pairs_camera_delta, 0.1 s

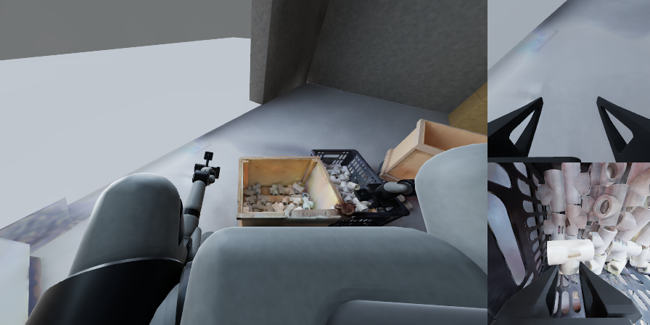R 561 188 618, -2 67 75, -5 -75 66, 32. L -209 43 814, -11 -10 99, 98 16 12, 89. Base. Camera 740, 0 -69 -72

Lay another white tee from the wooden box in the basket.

R: position x=+6 y=-8 z=+5 rotation rx=+1.0 ry=-0.2 rz=-1.2 grip=-12 | L: position x=+0 y=+0 z=+0 | base forward=+0 left=+0 turn_left=+0.0
